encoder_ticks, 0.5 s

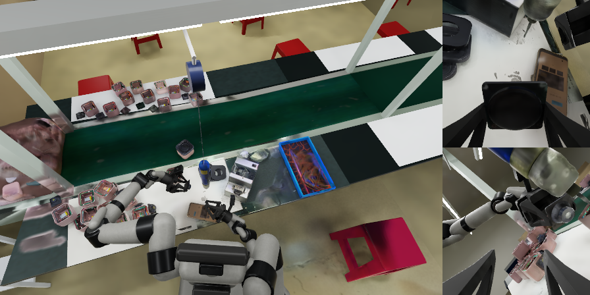R joints 38 29 -17 -124 49 17 -55, 291 63 131, 35 87 36, 65 5 -76, 47. L joints -13 70 -27 -108 33 9 -67, 381 187 118, -5 -81 -58, -95 -14 28, 52. Camera -82 -20 1304, 51 3 -86, 8 -100 2
2479,2380,1859,643,2605,2239,1423,47,1904,2846,1739,814,2425,2149,1287,52

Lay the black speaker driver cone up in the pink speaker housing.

2483,2385,1858,638,2605,2230,1421,48,1830,2809,1718,818,2317,2264,1272,42
